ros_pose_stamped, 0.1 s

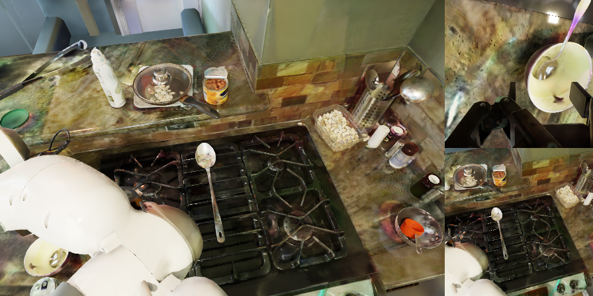R 486 482 114, -32 -6 -94, -93 -17 33, 62. Camera 155 50 814, 58 -10 -81, -18 -98 0
pose: {position: {x: 0.4856, y: 0.4823, z: 0.1140}, orientation: {x: 0.757, y: -0.632, z: -0.104, w: 0.129}}
gripper: {position: 0.0619}

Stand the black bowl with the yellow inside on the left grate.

pose: {position: {x: 0.4857, y: 0.4899, z: 0.1066}, orientation: {x: 0.756, y: -0.631, z: -0.108, w: 0.132}}
gripper: {position: 0.0401}
